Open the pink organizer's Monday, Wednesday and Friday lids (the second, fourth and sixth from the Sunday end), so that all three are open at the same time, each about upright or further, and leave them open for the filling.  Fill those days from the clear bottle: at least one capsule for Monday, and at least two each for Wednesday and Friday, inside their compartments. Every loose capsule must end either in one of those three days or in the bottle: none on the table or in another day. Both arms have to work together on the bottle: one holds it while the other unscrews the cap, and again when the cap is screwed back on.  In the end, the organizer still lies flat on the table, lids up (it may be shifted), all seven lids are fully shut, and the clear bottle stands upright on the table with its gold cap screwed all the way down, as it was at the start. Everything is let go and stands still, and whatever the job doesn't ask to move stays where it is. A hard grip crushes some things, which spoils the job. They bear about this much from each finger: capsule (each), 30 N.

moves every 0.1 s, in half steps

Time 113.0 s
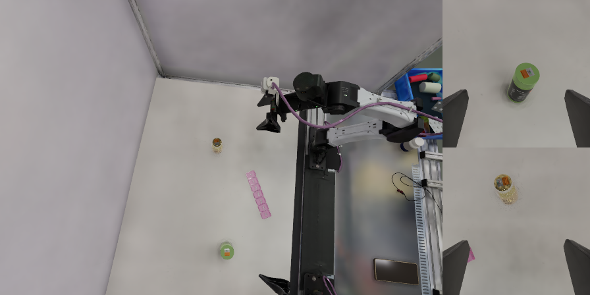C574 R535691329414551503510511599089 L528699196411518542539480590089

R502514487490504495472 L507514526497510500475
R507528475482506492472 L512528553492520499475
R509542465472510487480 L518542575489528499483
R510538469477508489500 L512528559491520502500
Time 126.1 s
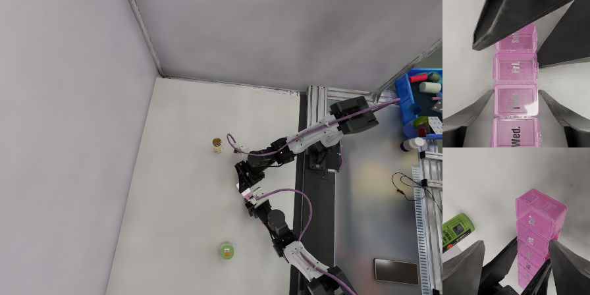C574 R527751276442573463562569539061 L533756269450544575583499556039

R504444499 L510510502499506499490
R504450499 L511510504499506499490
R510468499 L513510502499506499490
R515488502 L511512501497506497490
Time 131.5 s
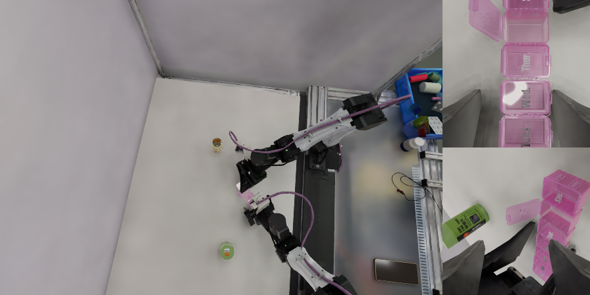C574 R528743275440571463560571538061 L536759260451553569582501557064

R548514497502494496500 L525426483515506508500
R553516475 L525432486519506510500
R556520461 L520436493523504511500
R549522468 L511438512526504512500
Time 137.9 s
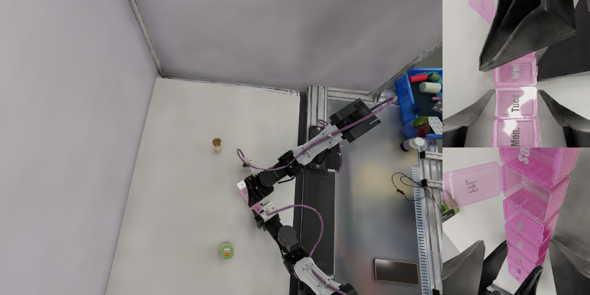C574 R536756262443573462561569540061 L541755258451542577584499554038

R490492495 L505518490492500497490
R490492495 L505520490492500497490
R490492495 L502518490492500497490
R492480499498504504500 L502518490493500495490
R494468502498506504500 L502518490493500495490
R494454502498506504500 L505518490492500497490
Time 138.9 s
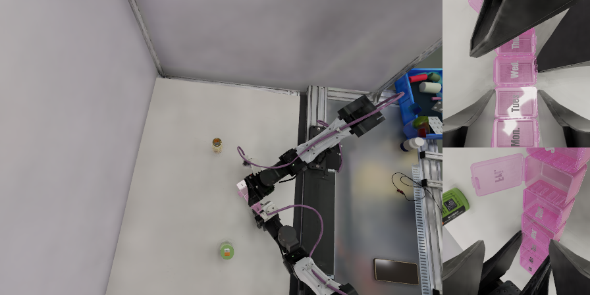C574 R536749263442573463561568540061 L541755258451542576584499554038

R497456497 L505518490493500495490
R499470499 L505518490493500495490
R500478500 L506518492493500495490
R500484500 L506518492493500495490
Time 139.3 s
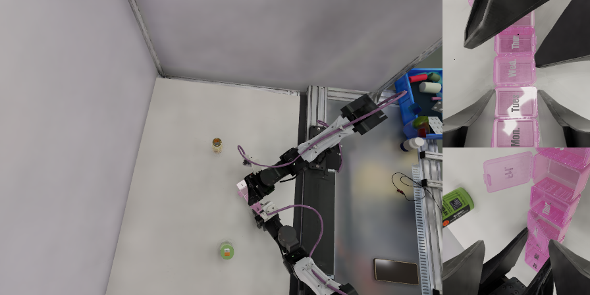C574 R535748263442573464561568540061 L541755258451542576584499554038

R501488499 L505518490493500495490
R503490500 L505518490493500495490
R501496499 L505518490493500495490
R500502500 L506518492493500495490
L505518490493500495490
R503504500 L505518490493500495490
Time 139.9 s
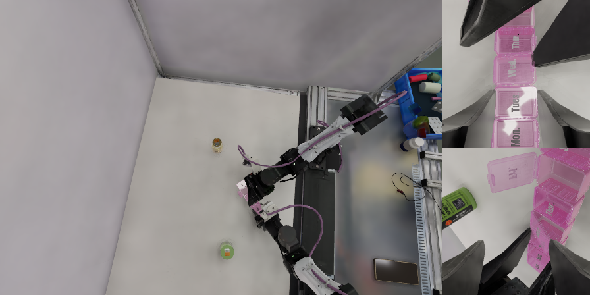C574 R535747263441572464561569539061 L541755258451542576584499554038

R506504500 L505518490493500495490
R506506500 L506518492493500495490
R504506502 L506518492493500495490
R505506503 L505518490493500495490
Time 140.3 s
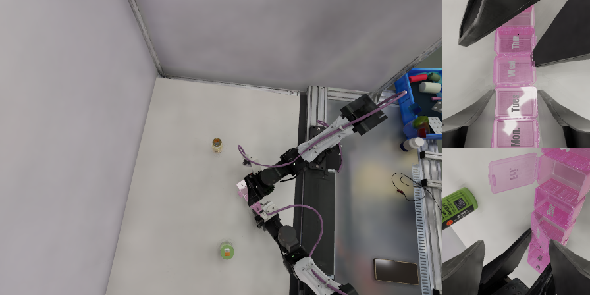C574 R535748263440572464560570539061 L541755258451542576584499554038

R504504502 L505518490493500495490
L505518490493500495490
R500496497 L506518492493500495490
R500496497 L506518492493500495490
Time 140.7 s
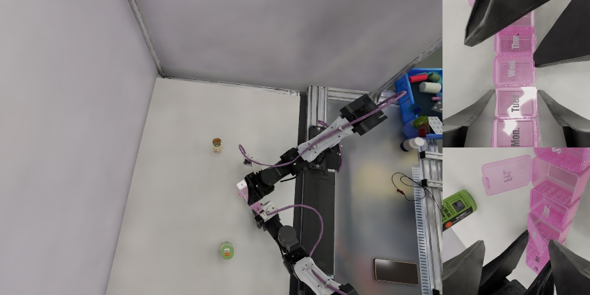C574 R535748263440572464561570537061 L541755258451542576584499554038

L505518490493500495490
L505518490493500495490
R504498499 L505518490493500495490
L506518492493500495490
L505518490493500495490
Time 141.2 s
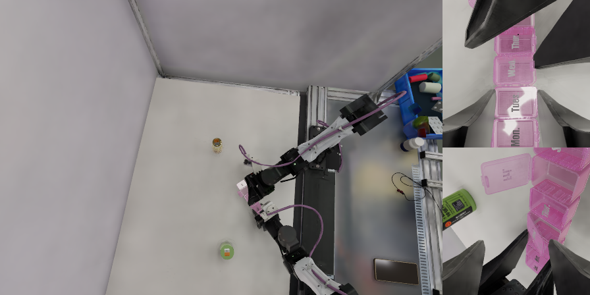C574 R535748263440572464561570538061 L541755258451542576584499554038

L505518490493500495490
R492496494 L505518490493500495490
R481494487 L506518492493500495490
R470490481 L506518492493500495490
R459488475 L506518492493500495490
R465488478 L505518490493500495490
R467490481 L505518490493500495490
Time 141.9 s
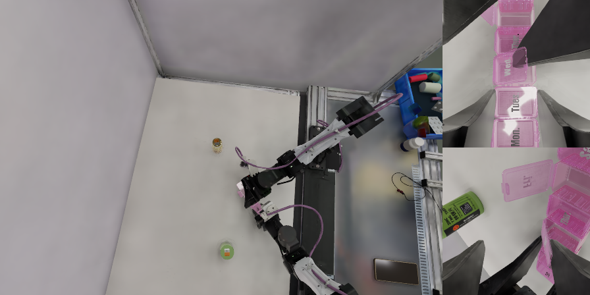C574 R531747261440571464560570537061 L541755258451542576584499554038

R471492483 L505518490493500495490
R470492481 L506518492493500495490
R473494484 L506518492493500495490
R477494486 L505518490493500495490
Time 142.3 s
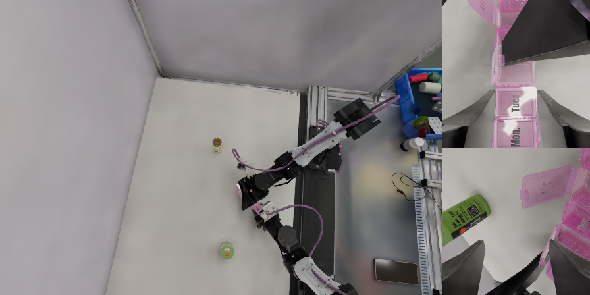C574 R528746259439571463560571537061 L541755258451542576584499554038

R478498487 L505518490493500495490
R477498486 L505518490493500495490
R474498486 L506518492493500495490
R479498489 L505518490493500495490
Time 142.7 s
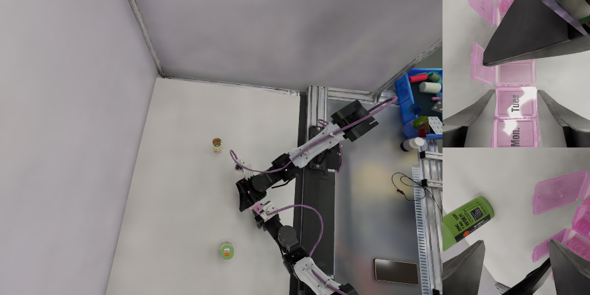C574 R526746257440571464560571537061 L541755258451542576584499554038

R484498490 L505518490493500495490
R488500495 L505518490493500495490
R490500495 L506518492493500495490
R490500495 L506518492493500495490
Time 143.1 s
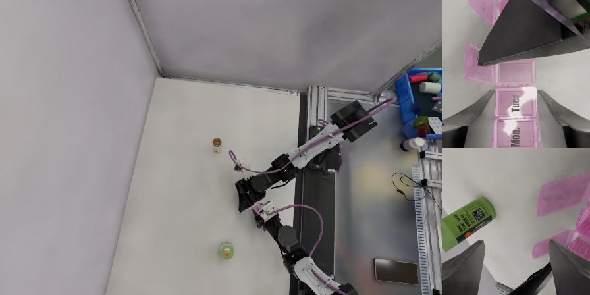C574 R526746257440571464560571537061 L541755258451542576584499554038

R490500495 L505518490493500495490
R490500495 L505518490493500495490
R494500500 L505518490493500495490
L506518492493500495490
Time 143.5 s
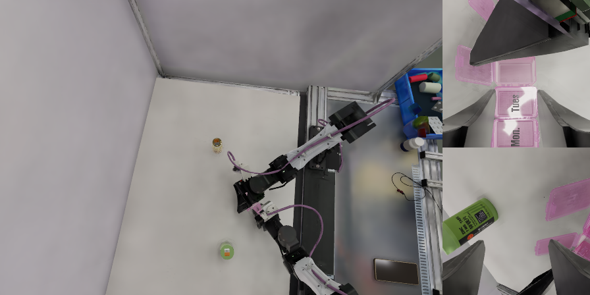C574 R524746256440571464561570537061 L541755258451542576584499554038

L506518492493500495490
L505518490493500495490
L505518490493500495490
L505518490493500495490
R523494511 L506518492493500495538
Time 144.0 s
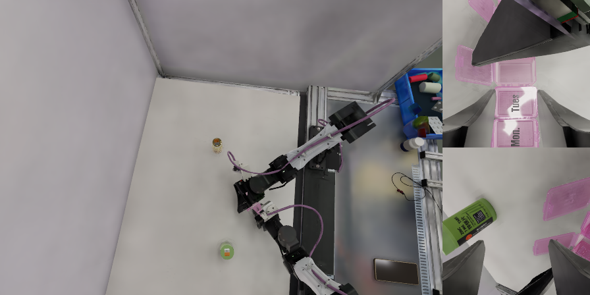C574 R525746256440572464561570538061 L541755258451542576584499554039

R548488524499500499500 L506518492493500495538
R568488538 L505518490493500495536
R578488549 L496490504
R568494541 L498468494
